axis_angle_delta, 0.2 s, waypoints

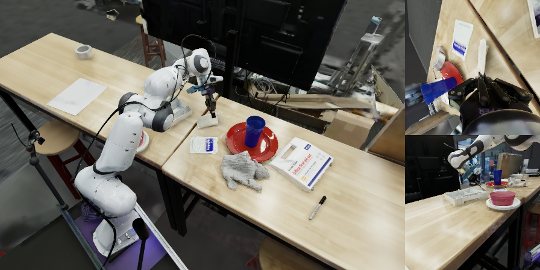R 641 81 40, -27 -61 -74, 30 68 -67, 5. Camera -23 -547 959, 44 47 -76, 73 -68 0

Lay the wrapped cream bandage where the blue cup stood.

position: 0.0 0.0 0.1; rotation: 0.24 -0.07 0.97 0.6; gripper: 3.5
